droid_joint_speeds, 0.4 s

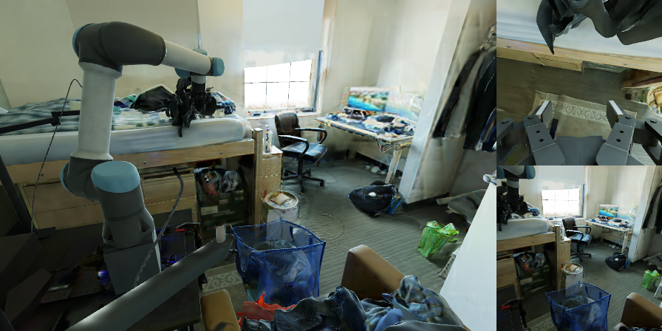R joints -137 -70 78 -111 -72 -53, 617 -363 1232, 36 5 -93, 13 -99 0, 65. Camera -711 -129 1434, 85 -35 -39, -38 -93 0

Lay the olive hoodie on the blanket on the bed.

[0.07, 0.12, -0.08, -0.01, -0.09, 0.09, 0.35]
